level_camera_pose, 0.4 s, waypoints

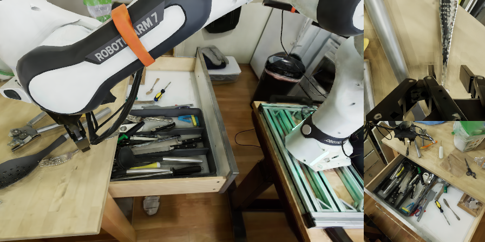R -245 428 275, -3 100 -4, 63 -1 -78, 36. Camera 457, 6 75 66, 100 -7 0
R439607319497600496563499422036

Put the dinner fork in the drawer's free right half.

R438610318495600495563499422036
